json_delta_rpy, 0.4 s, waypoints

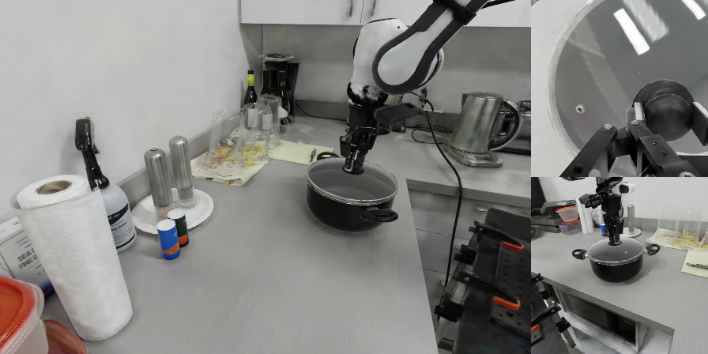R 508 -33 156, -1 0 -100, 21 98 0, 46. Camera 257 652 487, 56 -68 -48, -77 -64 2

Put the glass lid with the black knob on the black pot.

{"arm": {"position": {"x": -1.2, "y": 0.1, "z": -6.9}, "rotation": {"roll": 0.0, "pitch": -0.2, "yaw": 0.0}, "grip": 0.07}}
